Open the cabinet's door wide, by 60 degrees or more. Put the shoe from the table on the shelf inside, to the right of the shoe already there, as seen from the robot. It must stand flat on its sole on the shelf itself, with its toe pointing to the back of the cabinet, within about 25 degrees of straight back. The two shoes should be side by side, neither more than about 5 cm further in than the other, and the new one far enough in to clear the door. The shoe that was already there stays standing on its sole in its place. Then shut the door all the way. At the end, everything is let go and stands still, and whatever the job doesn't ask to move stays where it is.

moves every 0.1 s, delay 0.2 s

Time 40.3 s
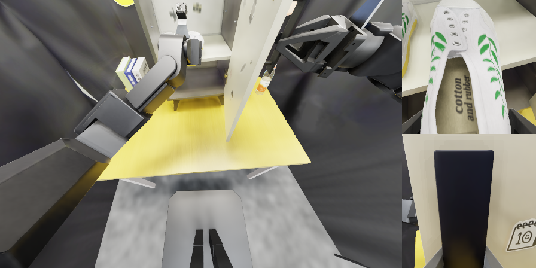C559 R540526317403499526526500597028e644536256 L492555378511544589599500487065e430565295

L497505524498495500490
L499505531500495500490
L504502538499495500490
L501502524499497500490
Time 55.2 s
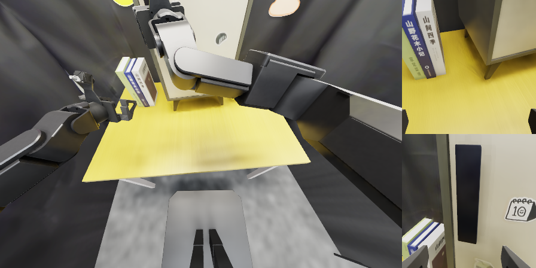C559 R470524359460501592592500540060e559538313 L429573331514543589599500484099e373550230

hold
hold
hold
hold
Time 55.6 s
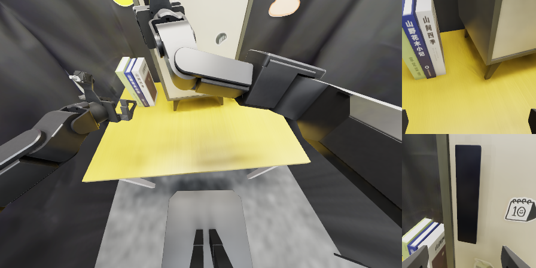C559 R471524359460501592592500540060e559538313 L429573331514543589599500484099e373550230

hold
hold
hold
hold
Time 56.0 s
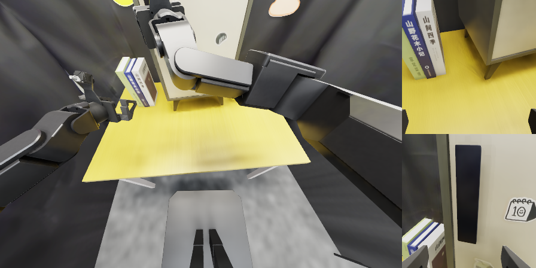C559 R471524359460501592592500540060e559538313 L429573331514543589599500484099e373550230

hold
hold
hold
hold
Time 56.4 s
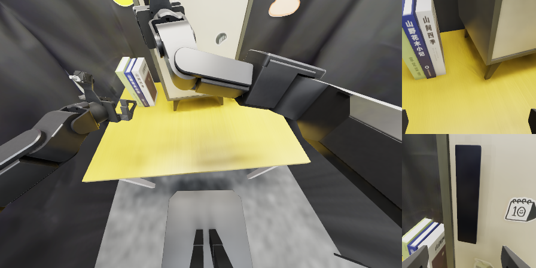C559 R471524359460501592592500540060e559538313 L429573331514543589599500484099e373550230

done
